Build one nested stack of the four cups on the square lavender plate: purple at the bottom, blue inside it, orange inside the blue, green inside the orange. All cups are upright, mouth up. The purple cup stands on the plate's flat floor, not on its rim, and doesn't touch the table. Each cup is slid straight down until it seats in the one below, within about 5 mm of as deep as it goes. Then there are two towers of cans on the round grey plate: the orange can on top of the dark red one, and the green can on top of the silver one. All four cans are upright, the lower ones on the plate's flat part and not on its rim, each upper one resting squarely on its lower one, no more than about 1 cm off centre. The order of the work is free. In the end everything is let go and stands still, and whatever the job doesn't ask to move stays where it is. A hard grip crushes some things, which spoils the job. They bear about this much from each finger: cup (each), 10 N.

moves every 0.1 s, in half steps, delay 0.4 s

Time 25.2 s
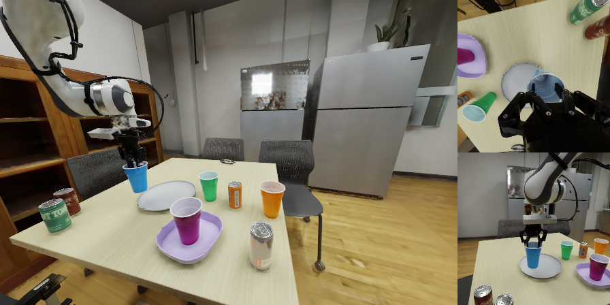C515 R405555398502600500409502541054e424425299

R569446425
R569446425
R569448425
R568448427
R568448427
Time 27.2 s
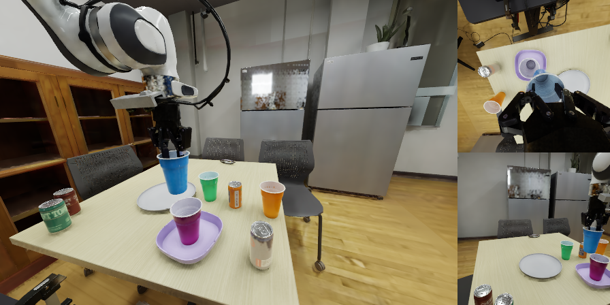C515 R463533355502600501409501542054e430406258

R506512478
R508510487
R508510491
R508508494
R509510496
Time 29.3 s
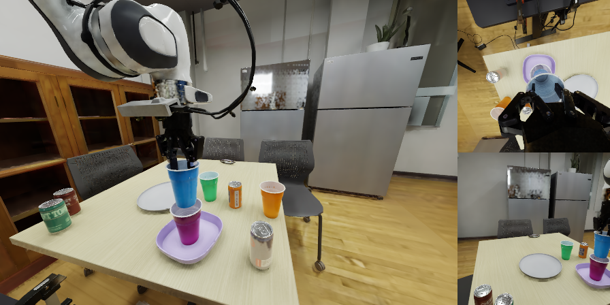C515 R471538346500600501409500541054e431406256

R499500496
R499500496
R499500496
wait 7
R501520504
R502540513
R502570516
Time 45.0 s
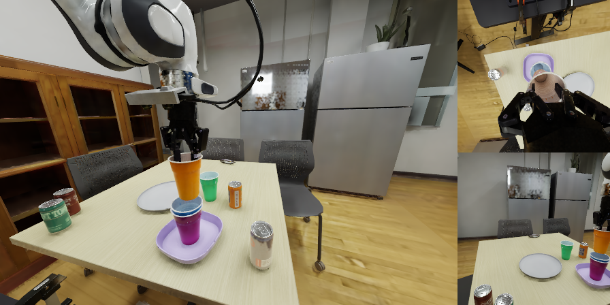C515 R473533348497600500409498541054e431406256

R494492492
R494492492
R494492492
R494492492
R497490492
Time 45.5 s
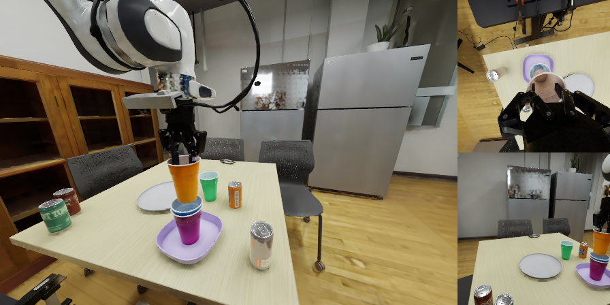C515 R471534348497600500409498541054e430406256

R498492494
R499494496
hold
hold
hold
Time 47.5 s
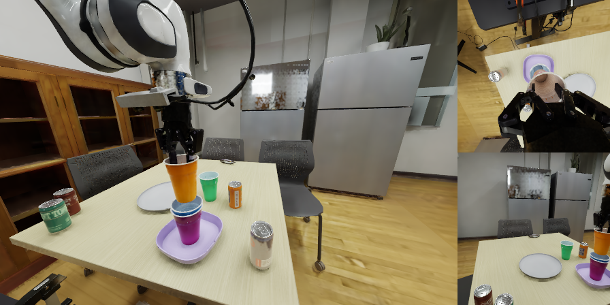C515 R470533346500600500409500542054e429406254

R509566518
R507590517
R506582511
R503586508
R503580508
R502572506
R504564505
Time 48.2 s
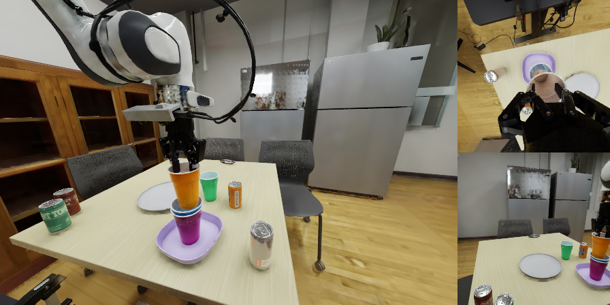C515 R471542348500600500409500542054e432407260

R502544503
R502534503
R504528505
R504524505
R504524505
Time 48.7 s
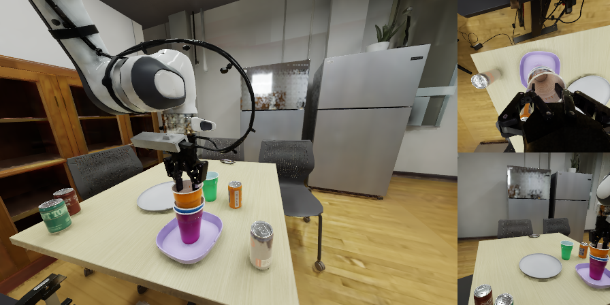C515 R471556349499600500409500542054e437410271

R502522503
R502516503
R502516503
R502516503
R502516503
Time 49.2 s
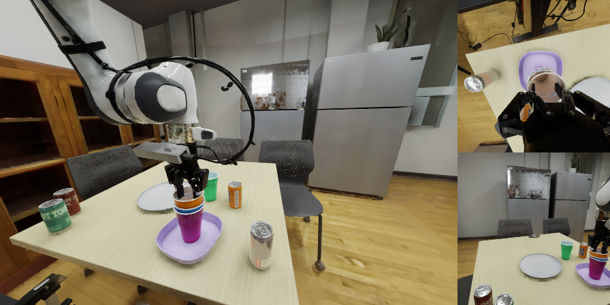C515 R472561349499600500409500542054e439412276

R502512503
R502506503
R501506502500500500477
R501506502500500500477
R501506502500500500480
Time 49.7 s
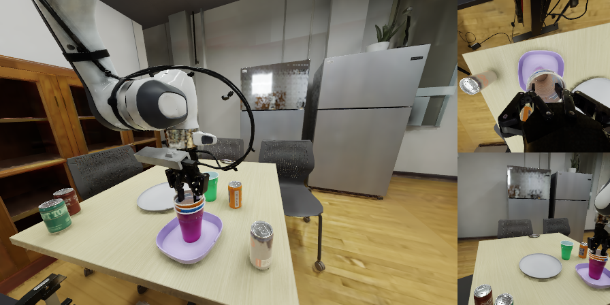C515 R472564349499600500409500542054e440413278

R501502502500500500490
hold
R500500500
hold
hold
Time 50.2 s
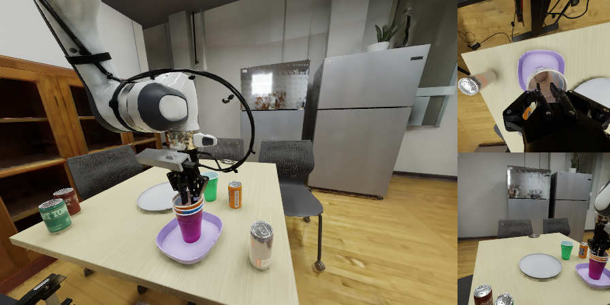C515 R472565349499600500409500542031e441414279

hold
R500472500
R500444500
R503416520
R504394536
R505408558
R506434572
R505462581
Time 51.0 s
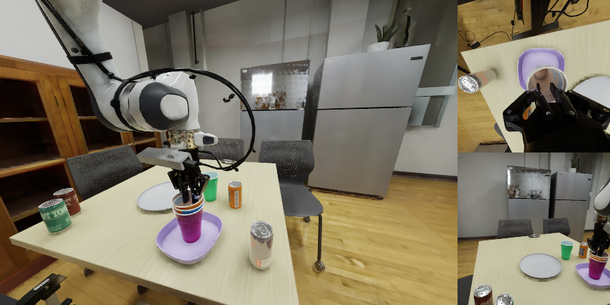C515 R473563351500600501409500542030e441414279

R502486556494502502500
R505500564494502502500
R505506571492504503500
R508504586492504503500
R505502568492504503500
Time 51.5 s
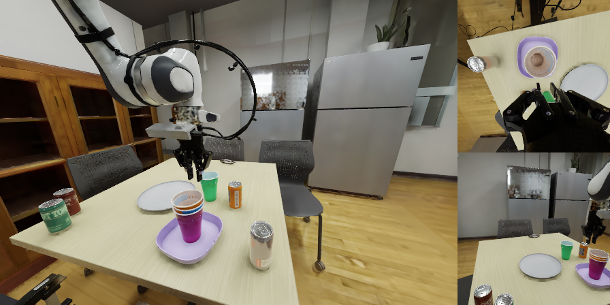C515 R475550363501600503409500541030e439412276

R506502572494502502500
R507502577494502502500
R510500587494502502500
R504500566494502502500
R505506571494502502500
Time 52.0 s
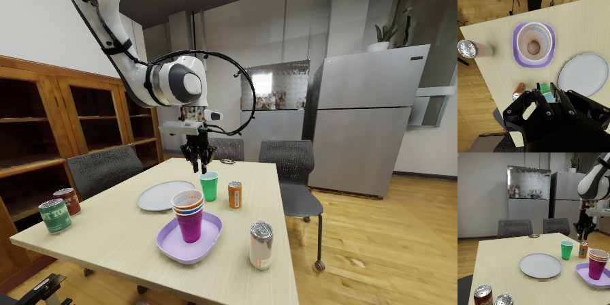C515 R477550376501600502409500541030e441417285

R506512572495504504500
R506514580495504504500
R504514566495504504500
R501526549494502505500
R498534531492502503500
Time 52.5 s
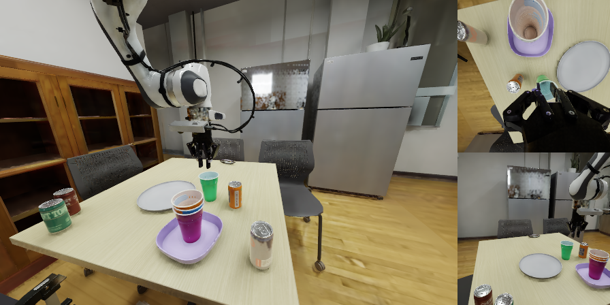C515 R479550390501600502409500541030e443423293

R497538520492504503500
R498534514495504504500
R496528511495504504500
R497520510
R497516510
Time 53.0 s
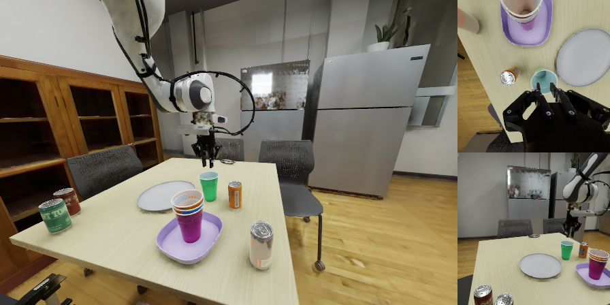C515 R480554400501600502409500541030e445430301

R496514508
R496514508
R496512508
R495508506
R495504506
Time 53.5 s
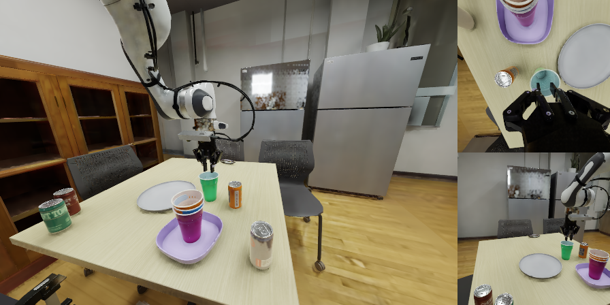C515 R481560402501600500409500541030e447434304

R494500505
R494498505
R494496502
R494496502
R494498499
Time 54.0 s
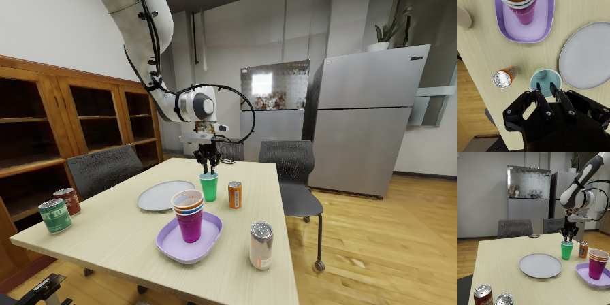C515 R481562402500600500409500541030e447436306

R496498498
hold
R500498497
R502498496
R502500496
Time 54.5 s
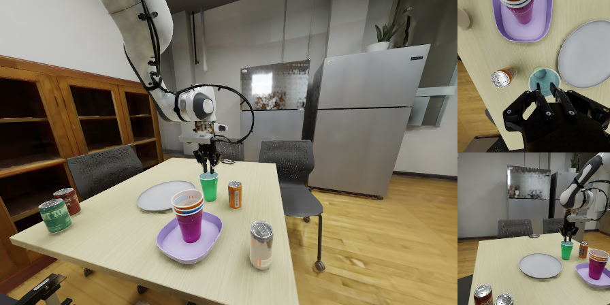C515 R480562403500600500409500542030e447436306

hold
hold
hold
hold
R498506501
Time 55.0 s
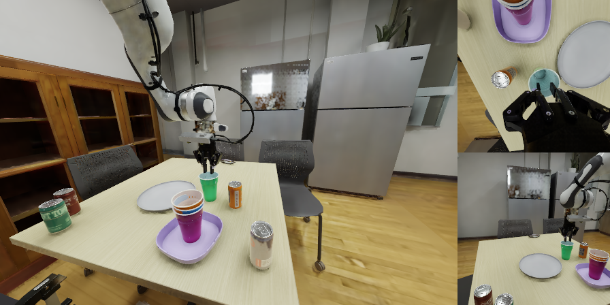C515 R480562403500600500410500543030e447436306

R501512502
R501516502
R502520506
R503520508
R504520509
R504520509
R504520509
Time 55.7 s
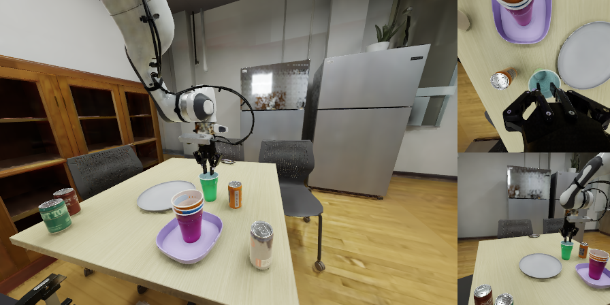C515 R480563402499600499410500543030e448437306

R503518508
R504518509503498498524
R504516509505498496524
R506512511506500498520
R504510512506500498510
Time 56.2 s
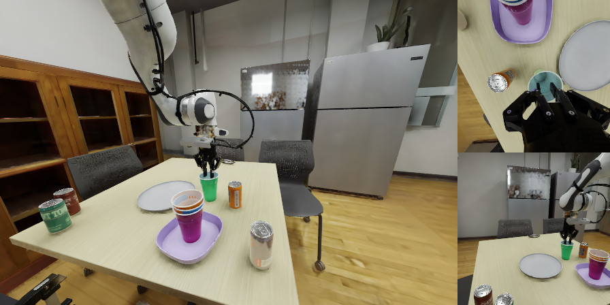C515 R480567402499600498410500543030e448439307

R503512510506500498500
R503516510506500498500
R502518509506500498500
R503520508506500498500
R502518506506500498500
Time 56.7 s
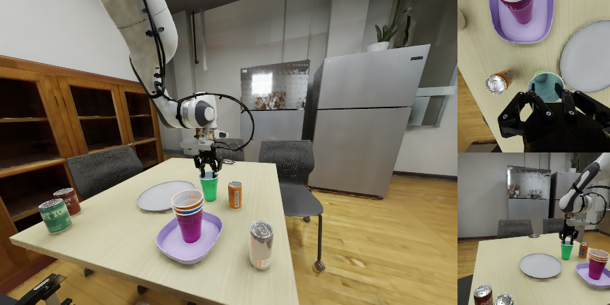C515 R480569402499600497409500542054e448440308

R502518503
R501516502
R501514502
R501514502
R501514502
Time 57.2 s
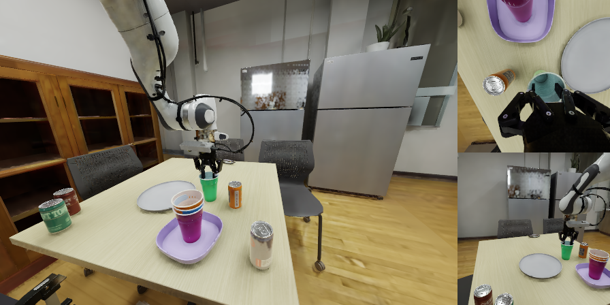C515 R480571402499600498409500542054e449441309

R501512502
R500512500
R500500500500500500500
hold
hold
hold
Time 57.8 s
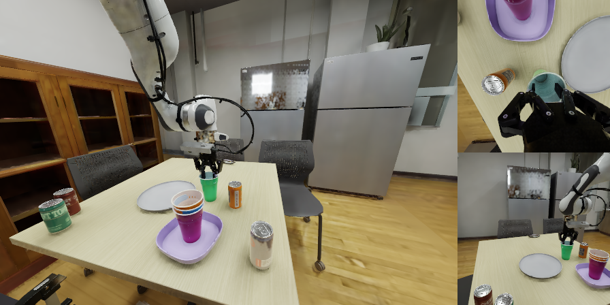C515 R480571403499600499409500542054e449441309

R500476500
R499450498
R498414491
R496382481
R492358459
R487348438
R481356410
R475368389
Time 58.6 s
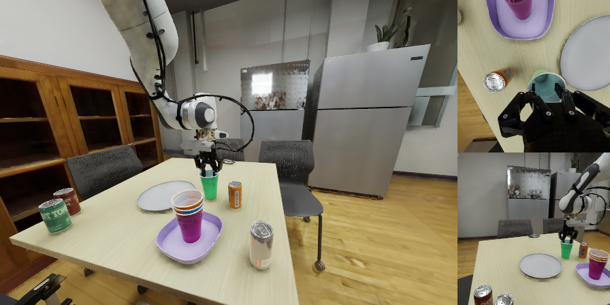C515 R481568404500600500409500542054e448439308

R471384370
R469396357
R473426383
R473438389
R472448391
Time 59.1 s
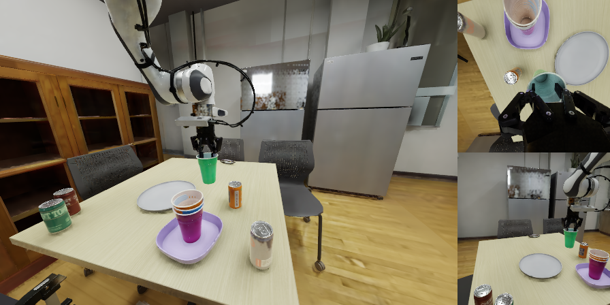C515 R480545397500600500410501543054e445426296

R475452395
R475448389
R476444386
R477446391
R475448385
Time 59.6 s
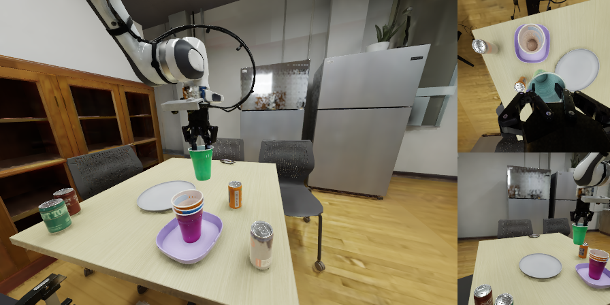C515 R477534380501600498410501543054e439415281

R474454387
R475460395
R478468412
R481486430
R485502446
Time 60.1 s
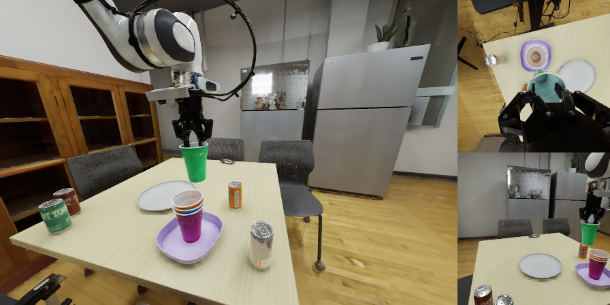C515 R475528365501600498410502543054e435409267

R488512457
R492516469
R495512476506498501500
R496510481506498501500
R497508482506498501500
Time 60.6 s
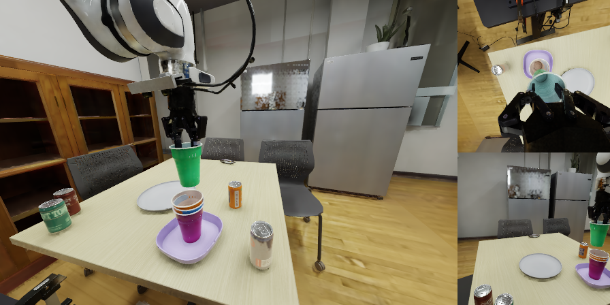C515 R472526353500600497410502543054e431406257

R497506482506498501500
R500504483506498501500
R501500487506498501500
R502496489506498501500
R501492492506498501500
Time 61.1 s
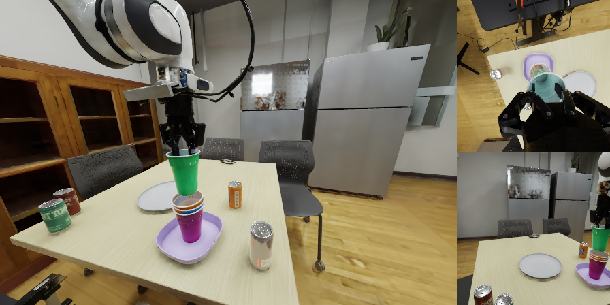C515 R471531350500600496410502543054e430406257

R501490494506498501500
R501490494506498501500
R501490494506498501500
R500490493506498501500
R498492494
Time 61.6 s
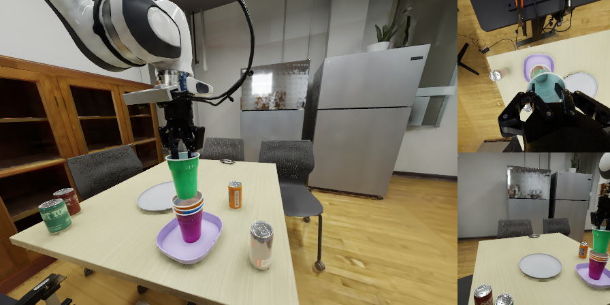C515 R471532349500600496410502543054e430406257

R495494496
R494496499
hold
hold
R500504503
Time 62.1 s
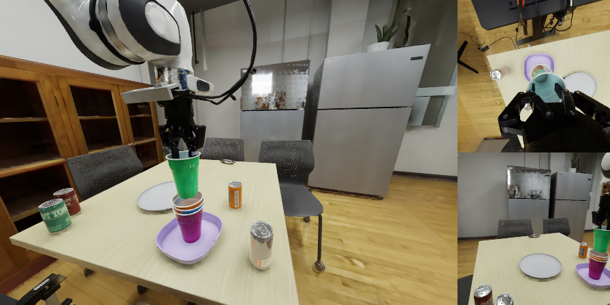C515 R472531348500600498409501542054e430406255

R500504503
R500502503
R501502504
R501502504
R501502504
R501502504
R501502504
R501502504
R501502504
R501502504
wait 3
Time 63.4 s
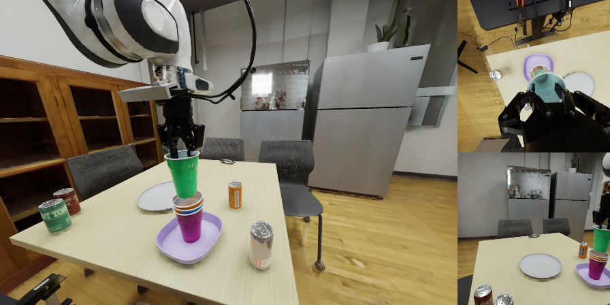C515 R471531348500600499409500542054e429406254

R503518510
R503538518
R503568515
R503590510
R501582504
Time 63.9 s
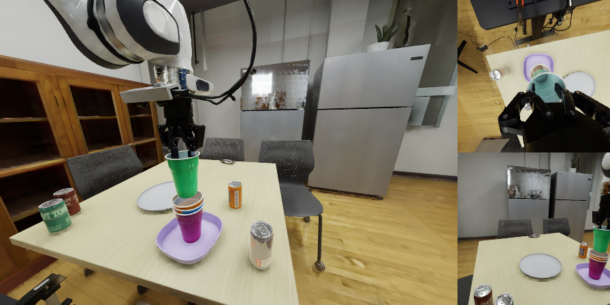C515 R471531348500600499409500542054e430406255

R500586500
R498578497
R499572496
R498564494
R497544492
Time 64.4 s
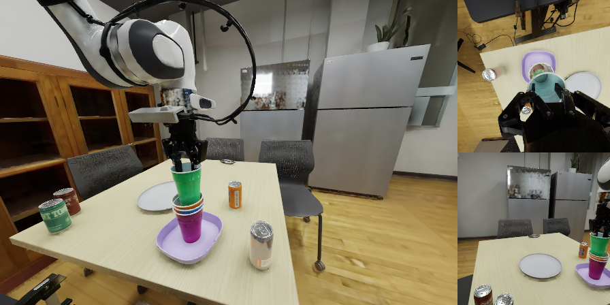C515 R472543351500600499409500542054e434408264

R497534492
R497528492
R498524494
R497524492
R497524492
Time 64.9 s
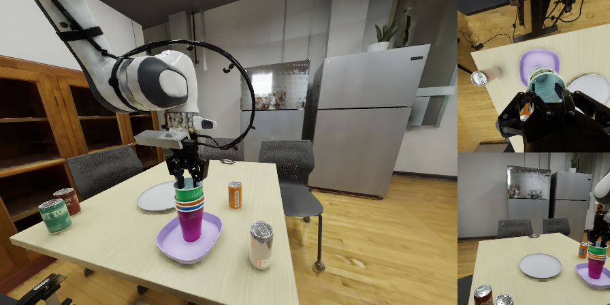C515 R472555351500600499409500542054e438411273

R498516491
R498516491
R498516491
R498516491
R498512491
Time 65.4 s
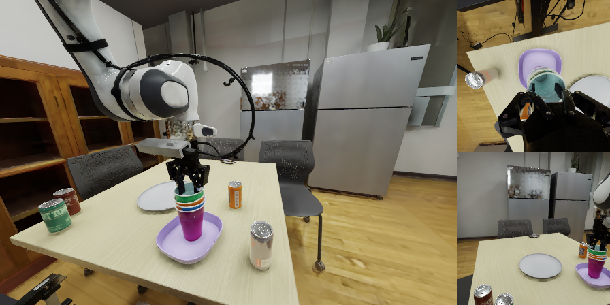C515 R472559351500600499409500542054e439412276

R498508491
R498504491500502500477
R498504491500502500477
R498504491500502500481
R500502493500502500491
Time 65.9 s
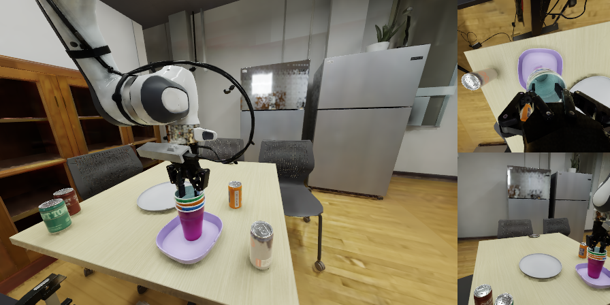C515 R472562351500600499409500542054e440413278

R499498496
R500500500
R500500500
hold
hold
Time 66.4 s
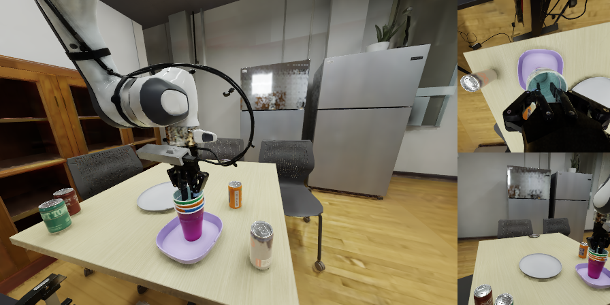C515 R472563351499600499409500542031e440413278

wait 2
R500472500
R500446500
R481418504500498500500
R462396506
R432410508497496502500
R408434513497494502500
R398462510496494501500
R394484508496494501500
R396494507496496501500
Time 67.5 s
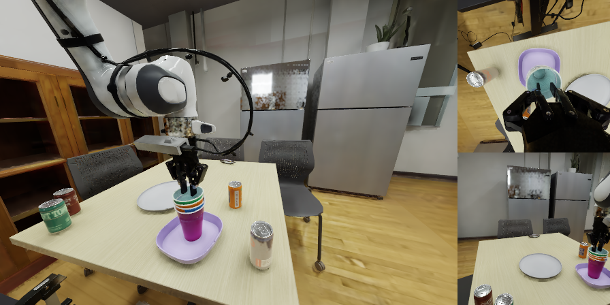C515 R470555352500600500409500542031e437411273

R403494507496496501500
R406494510497496500540
R405494513497494500540
R405494513497494500540
R405496516497494500540
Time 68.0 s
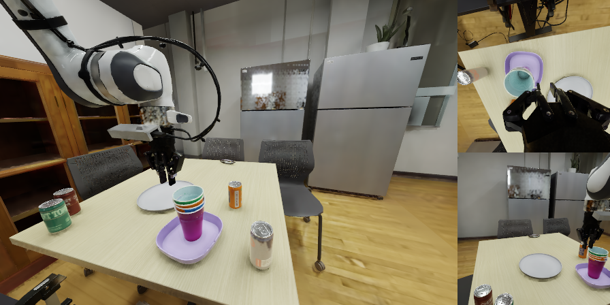C515 R453550357499600500408499539031e432409269

R406498517497496500534
R408498520497496500524
R408500523496496498515
R407502529496494498506
R410504529496494498500
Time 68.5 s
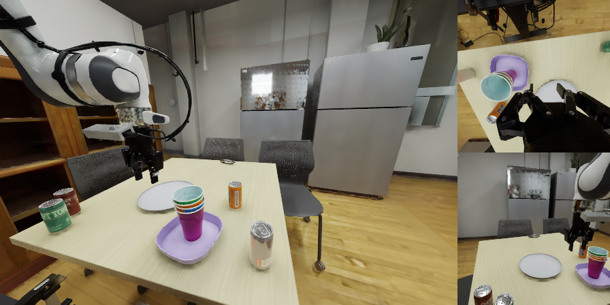C515 R435550360499600500407499536067e428409270

R408504530496494498500
R411504531498494497500
R411504531496494495500
R411504531496494495500
R408504530495492496500
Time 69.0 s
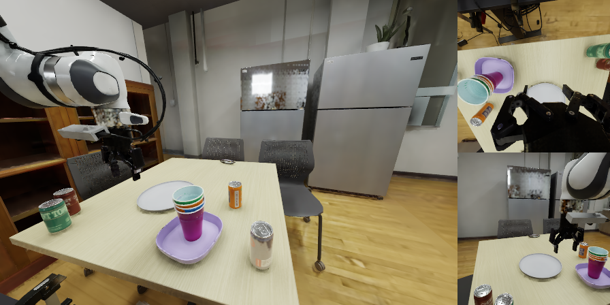C515 R417550363498600501406498534087e425410273

R410504529495494496500
R410504529495494496500
R410504529495494496500
R411504528494494495500
R410504529494494495500
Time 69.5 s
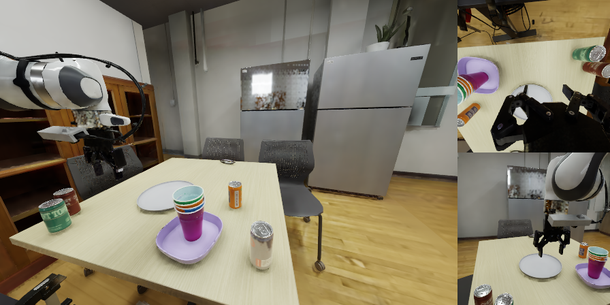C515 R400551367498600502405498531087e422412278

R408506530494494495500
R411506531495494494500
R411506531495494494500
R411506531495494494500
R411504531495494494500
